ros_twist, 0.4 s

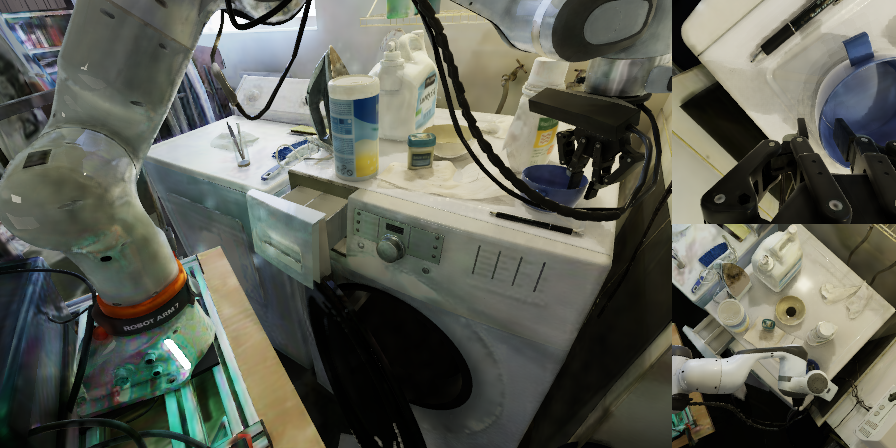R 702 -257 48, 7 -1 -100, 22 97 0, 27. Camera 89 -482 354, 38 73 -57, 86 -51 -8

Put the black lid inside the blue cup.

twist: {linear: {x: 0.001, y: 0.000, z: 0.048}, angular: {x: 0.00, y: 0.00, z: 0.00}}
gripper: {position: 0.026}
